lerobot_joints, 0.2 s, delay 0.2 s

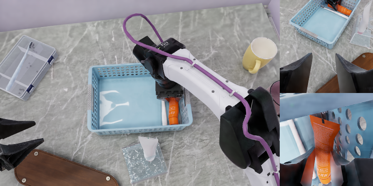R joints 28 141 119 -71 19 39, 403 -131 21, 12 -31 -94, -20 -94 28, 26. L joints 17 72 52 -36 73 54, 290 230 219, 43 -87 -23, -90 -45 0, 44. Camera 134 15 743, 38 -6 -92, -14 -99 0
{"right_j1.pos": 27.8, "right_j2.pos": 140.7, "right_j3.pos": 118.8, "right_j4.pos": -70.6, "right_j5.pos": 19.4, "right_j6.pos": 38.7, "right_grip.pos": 29, "left_j1.pos": 16.6, "left_j2.pos": 71.6, "left_j3.pos": 51.8, "left_j4.pos": -35.7, "left_j5.pos": 72.8, "left_j6.pos": 53.8, "left_grip.pos": 49}

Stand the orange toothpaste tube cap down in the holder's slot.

{"right_j1.pos": 28.2, "right_j2.pos": 142.5, "right_j3.pos": 130.6, "right_j4.pos": -79.6, "right_j5.pos": 18.5, "right_j6.pos": 39.1, "right_grip.pos": 0, "left_j1.pos": 16.9, "left_j2.pos": 70.7, "left_j3.pos": 50.9, "left_j4.pos": -34.9, "left_j5.pos": 74.6, "left_j6.pos": 53.1, "left_grip.pos": 50}
